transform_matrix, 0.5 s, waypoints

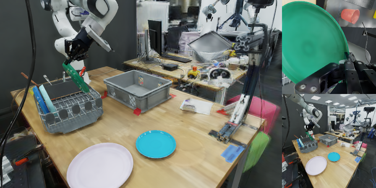R 400 281 349, -72 6 -69, -68 -21 70, 3. Camera 238 -531 540, 50 75 -43, 81 -58 -5
matrix: 0.103 -0.684 -0.722 0.400 -0.976 -0.209 0.058 0.281 -0.190 0.699 -0.689 0.349; gripper: 0.003

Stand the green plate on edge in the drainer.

matrix: 0.025 -0.512 -0.858 0.318 -0.984 -0.164 0.069 0.405 -0.176 0.843 -0.508 0.287; gripper: 0.000
